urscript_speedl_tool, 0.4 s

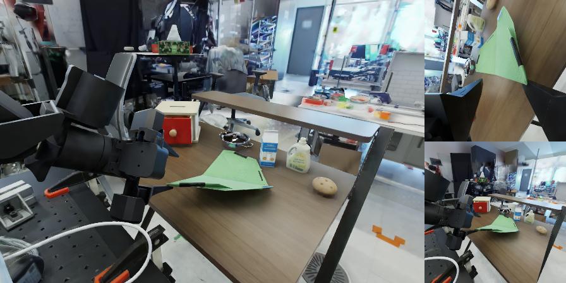R -77 223 350, 63 55 56, -13 78 -62, 58. Camera 311, 1 41 91, 100 -2 0

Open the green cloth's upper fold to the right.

speedl(in_tool([0.001, 0.004, -0.058, 0.03, 0.00, 0.01]), a=5)
rq_move(1)
